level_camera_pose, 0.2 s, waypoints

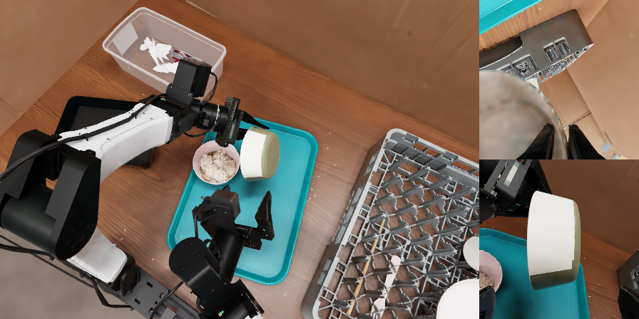R 10 576 159, 34 21 92, 90 -37 -25, 80. L 44 593 307, 93 36 -8, 26 -49 83, 8. Camera 773, -1 93 37, 100 1 0
R502644290534521592590463475080 L511648327593536492526451583008

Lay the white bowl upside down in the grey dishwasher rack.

R504645293532523592591465477080 L511648327593536493525451583004
